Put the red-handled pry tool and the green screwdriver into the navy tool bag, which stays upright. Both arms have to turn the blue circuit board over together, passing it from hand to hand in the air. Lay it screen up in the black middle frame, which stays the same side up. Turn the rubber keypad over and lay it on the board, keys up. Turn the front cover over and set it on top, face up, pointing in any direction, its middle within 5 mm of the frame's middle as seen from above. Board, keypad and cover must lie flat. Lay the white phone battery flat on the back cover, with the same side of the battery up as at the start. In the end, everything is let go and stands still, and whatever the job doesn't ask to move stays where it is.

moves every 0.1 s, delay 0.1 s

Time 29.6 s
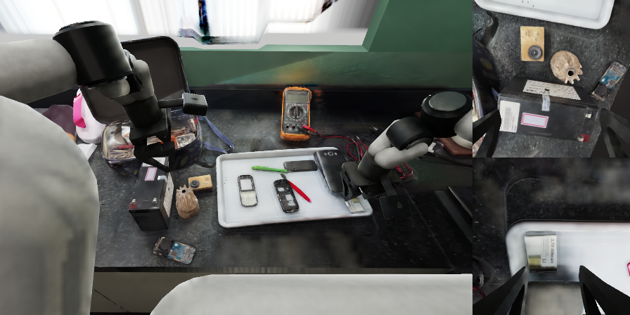C546 R573621337500600501401500489046e616543275 L464589342517598501525496403089e411525271

R503506502500499500500
R505512502500498500500
R504515500
R500513497
R500509499499498501500
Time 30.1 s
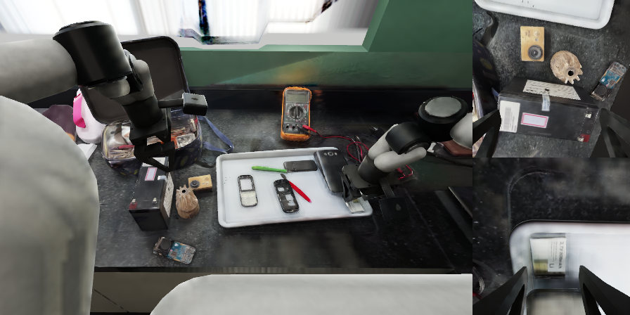C546 R575626338501600501401501488046e616546275 L464589342517598501525496403089e411525271

R500508498
R500508498
R499507498
R499506498
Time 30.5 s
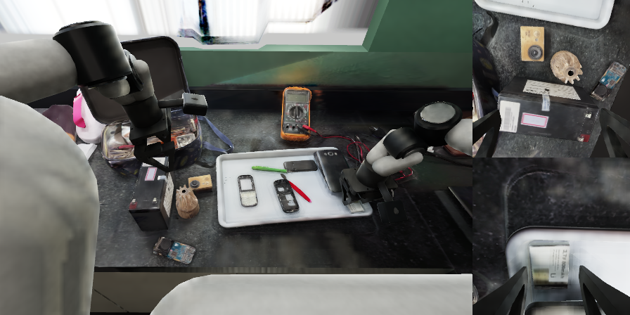C546 R575629338500600501401500487046e616549275 L464589342517598501525496403089e411525271

R500506498
R501505498
R501503497
R501502497499500499495
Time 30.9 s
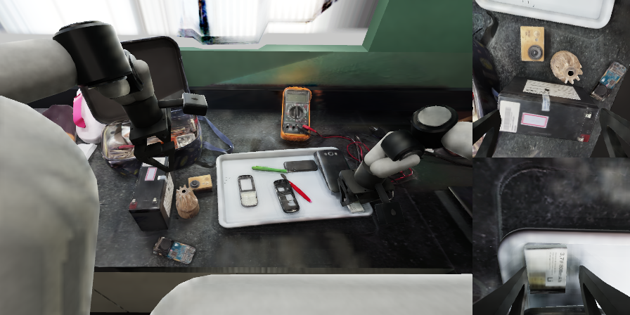C546 R574630338499600501401499487046e615550276 L464589342517598501525496403089e411525271

R502502497499500499495
R501501498500499499495
R501501498500499499495
R500500498500500500495
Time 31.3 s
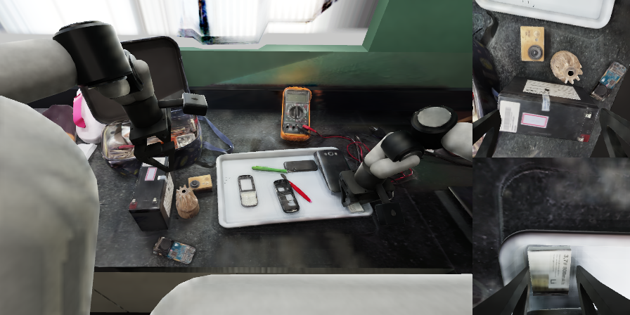C546 R575630338500600501401500487039e615550275 L464589342517598501525496403089e411525271

R500500498499500500495
R498500498499499500495
R499499499500499500495
R499499499500500500495
